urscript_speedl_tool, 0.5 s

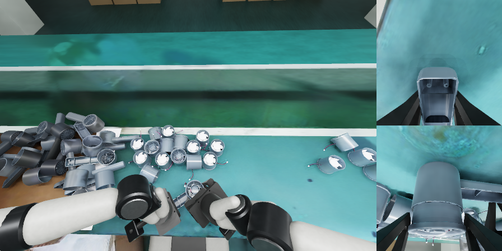R 13 507 44, -35 85 39, -75 -1 -66, 60. L -82 559 0, 6 100 5, -52 -1 86, 32. Camera 581, -3 87 50, 100 3 0

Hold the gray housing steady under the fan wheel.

speedl(in_tool([-0.001, 0.001, 0.001, 0.00, 0.01, 0.01]), a=5) # right
rq_move(44) # right
speedl(in_tool([0.000, 0.000, 0.000, 0.00, 0.00, 0.00]), a=5) # left
rq_move(199) # left
